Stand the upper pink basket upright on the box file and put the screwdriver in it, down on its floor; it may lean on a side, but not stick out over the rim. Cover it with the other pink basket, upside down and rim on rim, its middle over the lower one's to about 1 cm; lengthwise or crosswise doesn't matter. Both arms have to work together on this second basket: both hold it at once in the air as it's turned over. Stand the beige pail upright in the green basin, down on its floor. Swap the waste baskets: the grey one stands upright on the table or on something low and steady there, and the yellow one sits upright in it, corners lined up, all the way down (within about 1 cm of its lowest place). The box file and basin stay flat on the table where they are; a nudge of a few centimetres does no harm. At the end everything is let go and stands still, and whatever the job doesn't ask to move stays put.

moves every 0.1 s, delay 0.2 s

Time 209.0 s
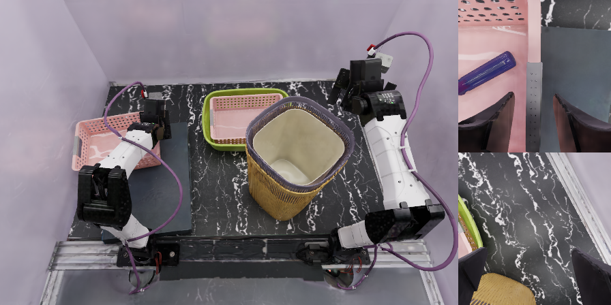C559 R586658390537562570589498455092 L426707403478569569598512518043

L500507500498502500460
L500507500498502500468
L500507499498502500489
L500507499498502500489
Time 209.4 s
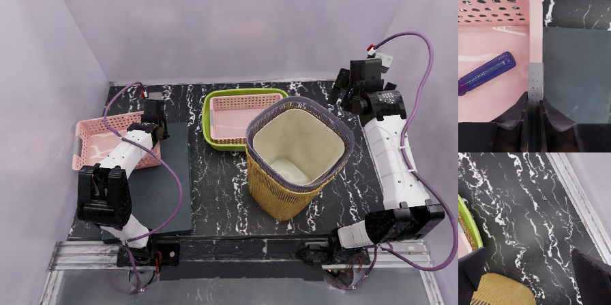C559 R586658390537562570589498455092 L426707404479569569598512518011

L500506499498501500489
L503506499497499501490
L507506498497497501490
L516505500497495501490
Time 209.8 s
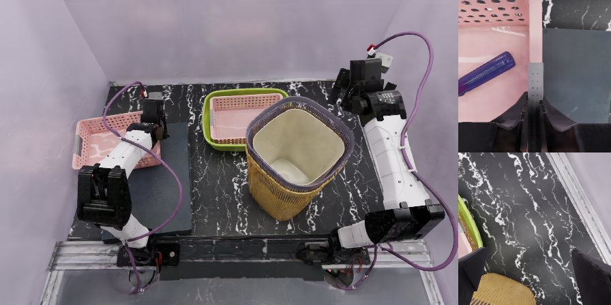C559 R586658390537562570589498455092 L426707404480569569598511517011

L523504502497492500490
L532504503497491500490
L536504502497491499490
L538504500496492498490
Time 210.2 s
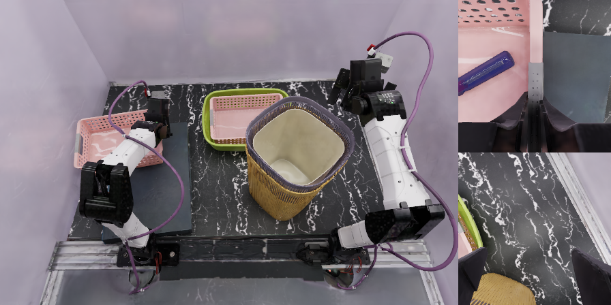C559 R586658390537562570589498455092 L428707406476568569597514520011

L538504499496492498490
L537504498496492498490
L537505498496492499490
L530505497496494499490
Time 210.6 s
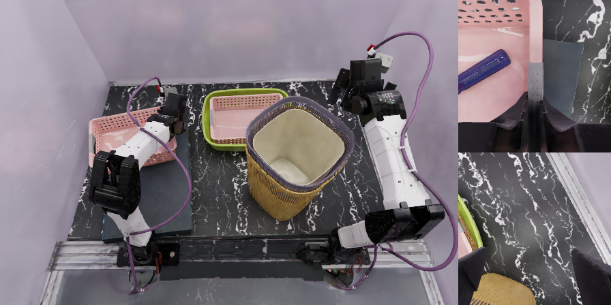C559 R586658390537562570589498455092 L439707409474568568596513525011

L524505496496495499490
L514505493496497500490
L509505491496497500490
L508505491496498500490
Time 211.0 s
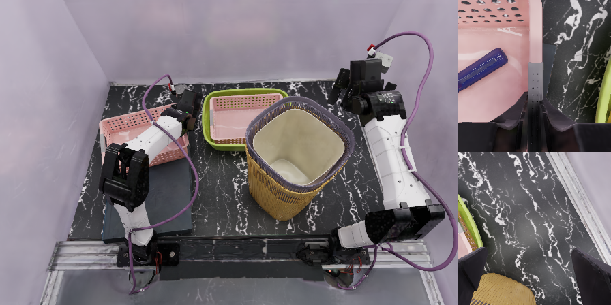C559 R586658390537562570589498455092 L447707411471568568595511529011

L508505490496499500490
L508505491495499500490
L507505491495499500490
L506505491495499500490
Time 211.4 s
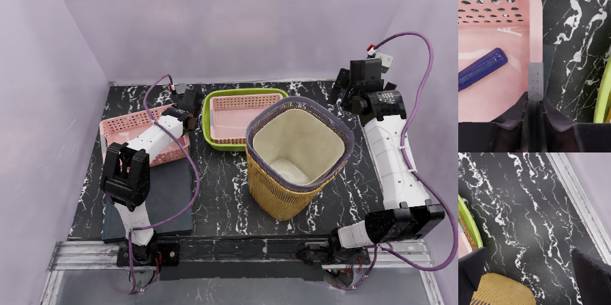C559 R586658390537562570589498455092 L448707411471568567595511530011

L503505491496500500490
L501505492496500500490
L499505493496501501490
L499504493496501501490
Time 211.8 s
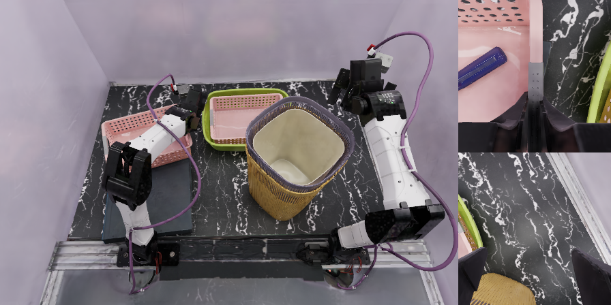C559 R586658390537562570589498455092 L450707411470568567594511531011

L499504494497501501490
L499504495497501501490
L498504495497501501490
L498503495497501501490
L498503495
L498503495
L498503495
L499503495
L499503496
L498503496
L498503496
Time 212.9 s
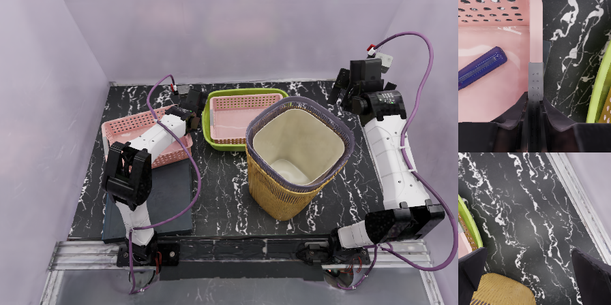C559 R586658390537562570589498455092 L450707411470569566594511531011

L498503497
L498503497
L498503497
L499503497
L499503497
L498503497
L498503497
L498503497
L498503497
L498503498499500501528
L499503498499500501528
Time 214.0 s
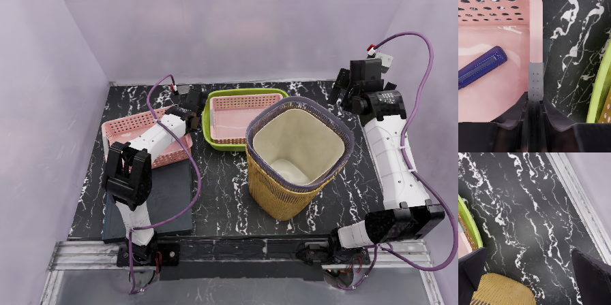C559 R586658390537562570589498455092 L450707410470569566594511531011

L499502499500500501525
L503487518510498498500
L505477527516497496500
L505478527516497496500
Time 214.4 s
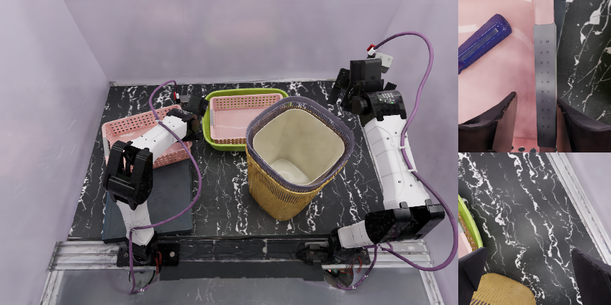C559 R586658390537562570589498455092 L448714403469578555595520525038

L505478527516497496500
L504472523514497497500
L502468517510497498500
L501453512508498498500
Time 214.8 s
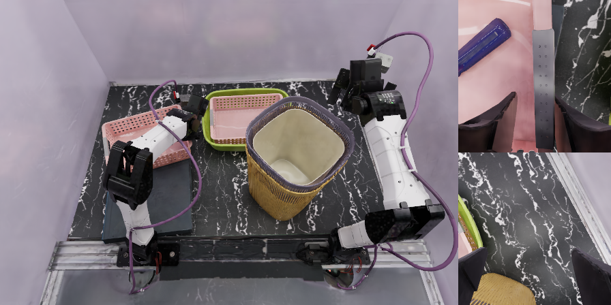C559 R586658390537562570589498455092 L449713404469576557595519526038

L499443506505498499500
L498436501503499499500
L497432498
L503431503504500497500
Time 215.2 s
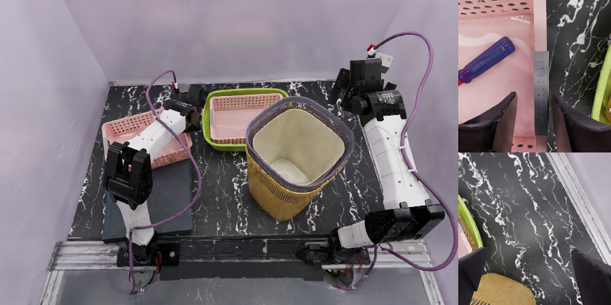C559 R586658390537562570589498455092 L450702408469574560595517528038

L508432508506502494500
L533463528510509487500
L556501546512517481500
L571539555510523479500
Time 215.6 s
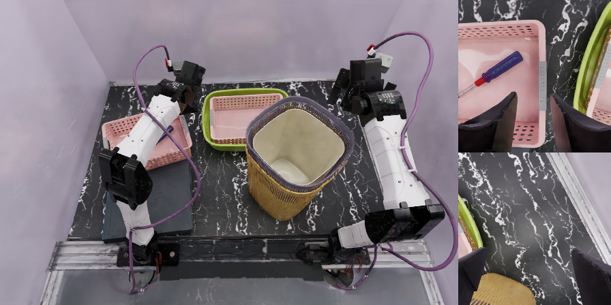C559 R586658390537562570589498455092 L451678410473569567595510529038

L579552561511526478500
L563554550510521481500
L546549538511515485500
L528538523509509490500
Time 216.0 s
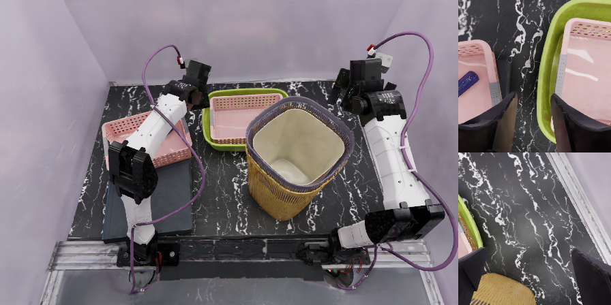C559 R586658390537562570589498455092 L465689421494569572599495514038

L518529515507506493500
L515513514506504495500
L513505513506503495500
L512501512505503496500
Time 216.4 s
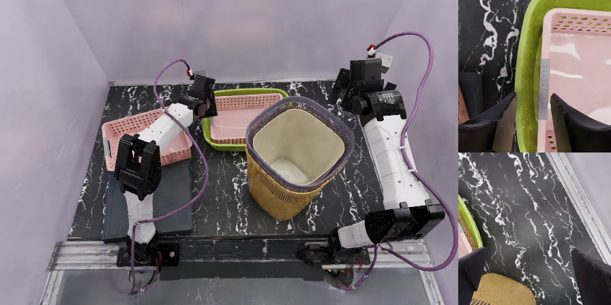C559 R586658390537562570589498455092 L470703424503569573599489507038

L512500510505503496500
L511501509504503496500
L511501509504503496500
L510502508503503497500
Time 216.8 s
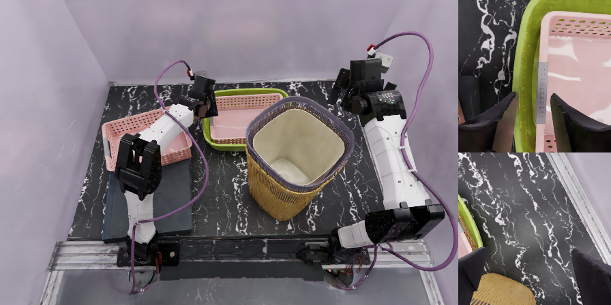C559 R586658390537562570589498455092 L471703425503567574599488507038

L507503505502502498500
L504502503
L502499501
L500498501
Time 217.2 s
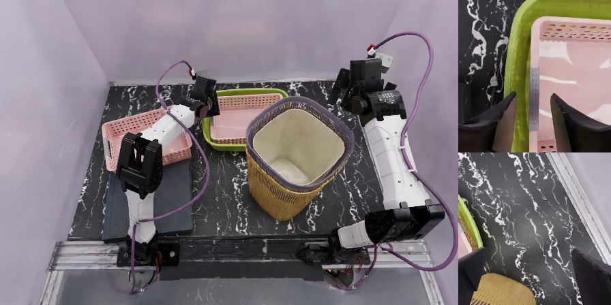C559 R586658390537562570589498455092 L473704427507566575599485504038

hold
hold
hold
L501502501501500500500
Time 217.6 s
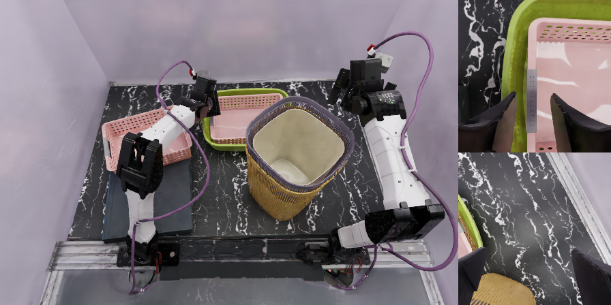C559 R586658390537562570589498455092 L474704427507565576599485503038

L502506503502501499500
L504514503
L506522503
L507524503
L507525502
L505522502
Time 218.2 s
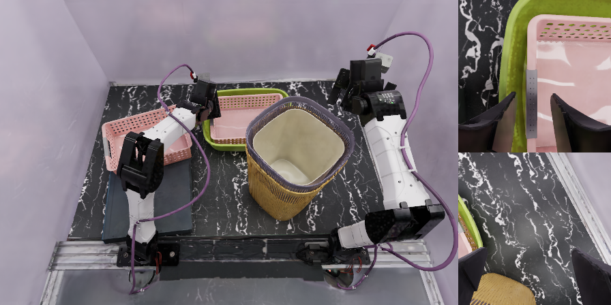C559 R586658390537562570589498455092 L474708428508564576599484503038

L504520502501500499500
L503515503
L502513502
L500510500499499500500
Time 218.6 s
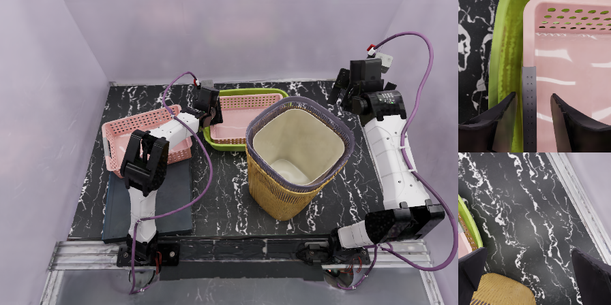C559 R586658390537562570589498455092 L476716427509565576599484502038

L498509499
L497508499
L496507499
L496507499498499501462
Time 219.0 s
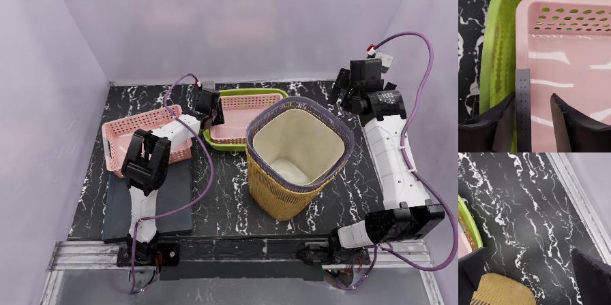C559 R586658390537562570589498455092 L477717428510563577599483501038

L496507499498499501462
L496506498498499501474
L498503498498499500490
L499504498498500500490
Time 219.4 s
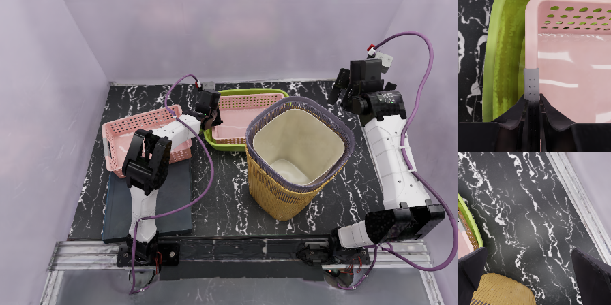C559 R586658390537562570589498455092 L477718428509564577599484501010

L500503498498500500490
L498500496
L497497494497500501490
L494486493496500502490
L491474491495500502490
L491459491496500502490
L492445493
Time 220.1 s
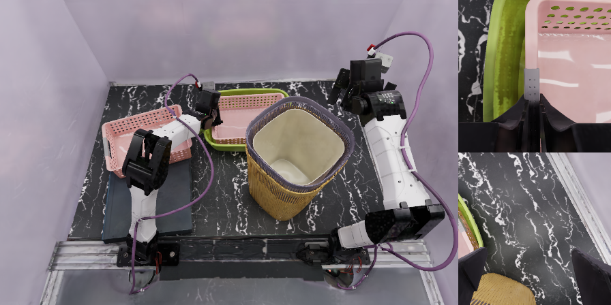C559 R586658390537562570589498455092 L477718428509565576599485501010

L494430498
L496418502505499497490
L499416507509499495491
L500420510512499494491
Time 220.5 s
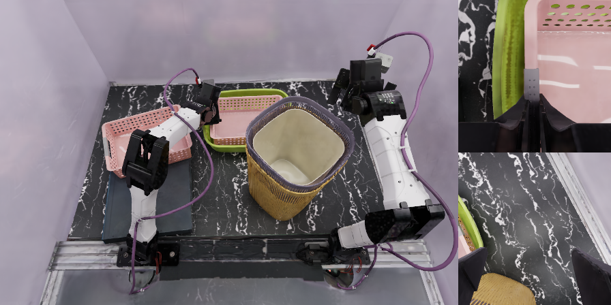C559 R586658390537562570589498455092 L475713425505572569600490502010

L500434508512499494491
L499446506511499494491
L499452506511499494491
L499452507511499494491
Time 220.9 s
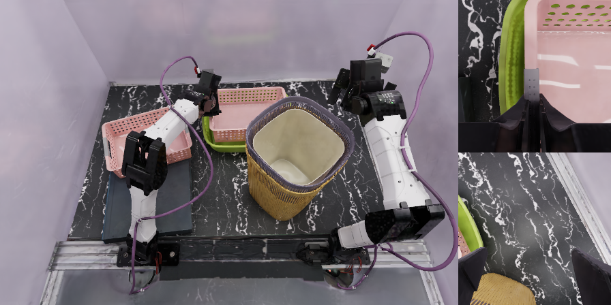C559 R586658390537562570589498455092 L475704425505572569600491502010

L500450509512499494491
L500450509512499494491
L501451510512499494491
L502459508511500494491
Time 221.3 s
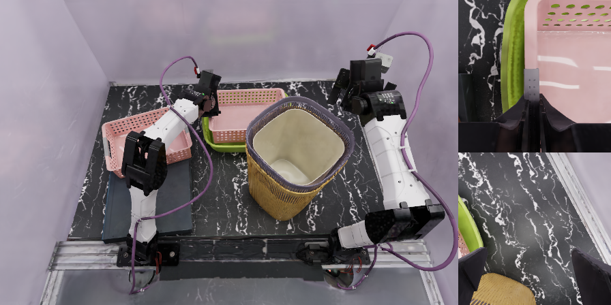C559 R586658390537562570589498455092 L475703425505573569600491502010

L502475505507500496491
L503493504503500498491
L503507504
L503512503
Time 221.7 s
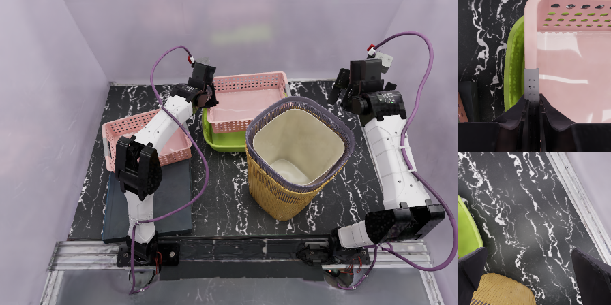C559 R586658390537562570589498455092 L474689426508564576599485502010

L503512503
L502511503
L502512502
L502510501
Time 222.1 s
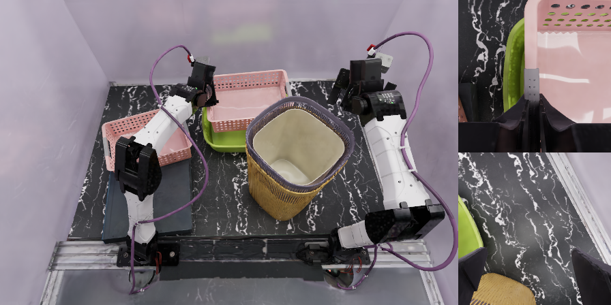C559 R586658390537562570589498455092 L474689427509564577599485501010

L501506500
hold
hold
hold
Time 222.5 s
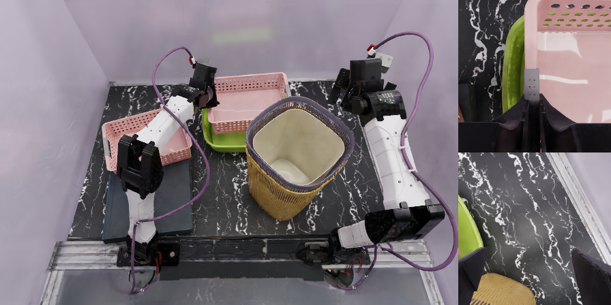C559 R586658390537562570589498455092 L475692427508565575599485502010

hold
L498491496501497498491
L496483493502493496491
R497492496501495499500 L493462487505488493491
R495484492501490498500 L491441481508484491491
R492463482505482496500 L488421475511482489491
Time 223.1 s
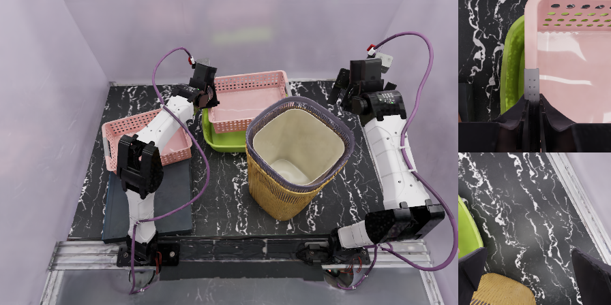C559 R586658390537562570589498455092 L475692428508565576598483504010

R489443473509476495500 L489406471515482488491
R486426466514473493500 L490403468516484488491
R486420462516473491500 L488409466515485489491
R482426462516473488493 L487419463513488491491
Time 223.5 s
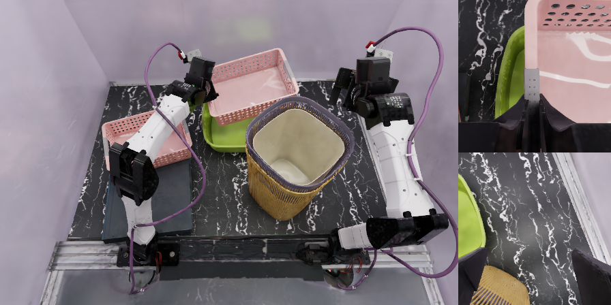C559 R583649386528557577595497468092 L474674423503557582595472516010

R480434464514473485493 L487426462512489493491
R476440466514473483460 L488431458512492495491
R473440466515472482464 L490430455512495497491
R467441464516471482470 L491432450512499500491
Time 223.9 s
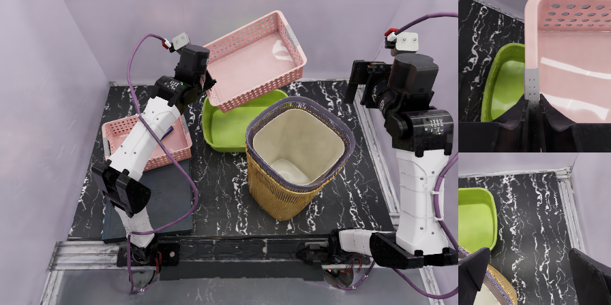C559 R580624375513538592599491489080 L474651414502544590589458519010

R463441463517470481494 L492432447513502503491
R458449463517468481500 L493438443513505509491
R455457465516468480500 L494443440512507514491
R452473469513467480500 L496453440511510520491
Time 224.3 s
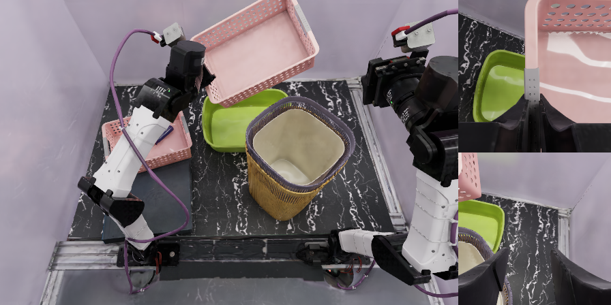C559 R572605364494518598596476511046 L475631401505532595588453511010

R448481470511466480500 L496460442511510525491
R448495471508465480500 L496473447509510528491
R446505472506465480500 L495481452509509529491
R447518472503465479500 L493488464507506524491
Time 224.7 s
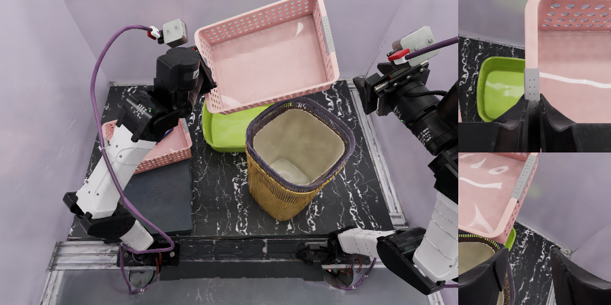C559 R559593353464505593583457535046 L479616384516520597593464492010

R448525469501464479500 L491493474505503519491
R451533466500465478500 L488496486503500513491
R453538464499465478500 L488499494502498509491
R453545464498466477500 L488499497501497506491
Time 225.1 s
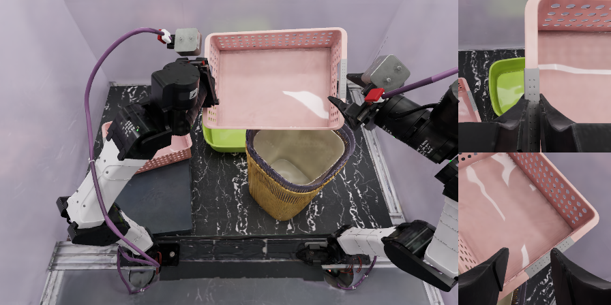C559 R545596344436511576558442557046 L482611373524517596596482479010

R456547465498468477500 L489499497501497504491
R465541472498474481500 L489499497501497503491
R474533479499480486500 L489499497501497503491
R485521489499489491500 L490499497500498503491
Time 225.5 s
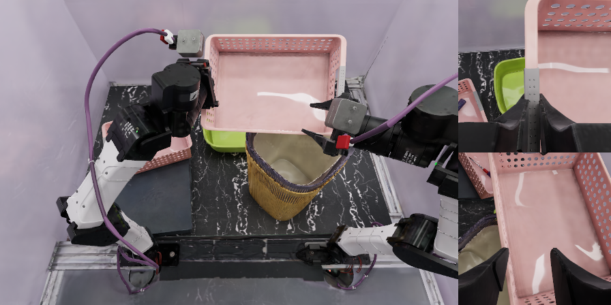C559 R532607334418527550523435572046 L482611372524517596597486478010

R490513493499493495500 L493500497
R493506495499495497500 L497501498
R496504497499497498500
R496505497499497498500
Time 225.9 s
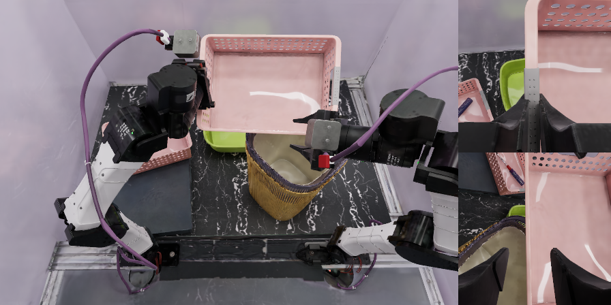C559 R527613332416535541509434575046 L479611372521517596597488480010

R498502496500497499500 L502499501
R498502496500497499500 L502500501
R497502498 L502501502
R497502498 L503501502
